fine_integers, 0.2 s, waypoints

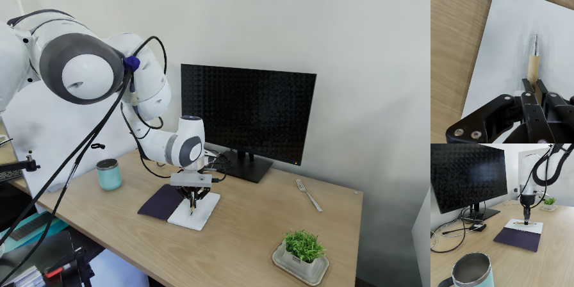R 589 137 33, -1 3 -100, -77 64 3, 10. Camera 218 -519 620, 54 74 -41, 81 -59 -1
58912,13694,3294,13279,-28456,-463,1000

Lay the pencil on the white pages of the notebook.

59981,13869,2426,13013,-28583,-24,20
